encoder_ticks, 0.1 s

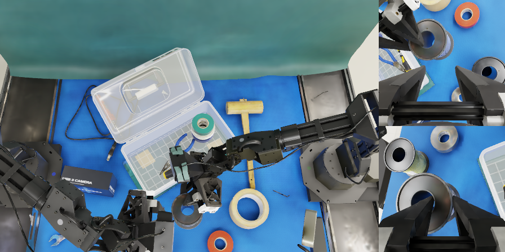R joints 7 4 19 28 35 -21, -107 -6 171, -33 53 -78, 94 23 -25, 23. L joints -36 4 3 33 63 -37, -180 47 242, 19 -55 -82, -96 6 -26, 39. Camera -282 2 1018, 40 -2 -91, -2 -100 2
2124,2096,2259,2370,2444,1814,23,1642,2093,2079,2426,2769,1625,39

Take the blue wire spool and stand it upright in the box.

2100,2058,2236,2309,2455,1903,0,1672,2071,2106,2448,2754,1654,40
